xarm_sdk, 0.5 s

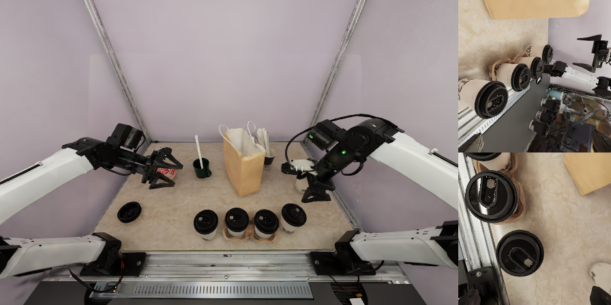R 159 -255 242, 7 31 -95, 98 -18 1, 94. L 187 180 276, 0 -88 -47, 2 -47 88, 94. Camera -155 -4 663, 77 0 -64, 0 -100 0
right.set_servo_cartesian([159.1, -254.7, 242.5, 179.5, -18.7, 79.7])
right.set_gripper_position(847)
left.set_servo_cartesian([186.5, 179.8, 276.4, 117.9, 1.0, 0.4])
left.set_gripper_position(842)

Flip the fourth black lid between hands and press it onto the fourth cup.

right.set_servo_cartesian([156.6, -252.3, 244.9, 180.2, -19.6, 79.9])
right.set_gripper_position(850)
left.set_servo_cartesian([186.6, 179.8, 276.5, 117.8, 0.9, 0.3])
left.set_gripper_position(850)
